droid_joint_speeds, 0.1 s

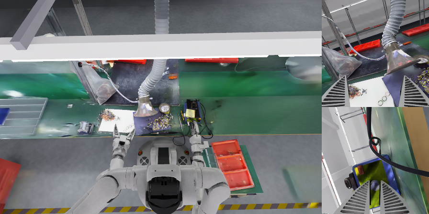R joints -120 8 11 -101 101 -20 21, 479 -246 55, 100 0 0, 0 31 -95, 21. L joints 167 44 -24 -166 -26 19 34, 368 263 229, 94 1 -34, -10 -95 -30, 119. Camera -120 -1 1306, 52 1 -86, 0 -100 -2

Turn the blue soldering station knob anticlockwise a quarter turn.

[-0.05, -0.25, -0.33, -0.06, -1.27, 1.02, 0.21, 0.88, 0.00, 0.00, 0.00, 0.00, 0.00, 0.00, 0.00, 0.01]
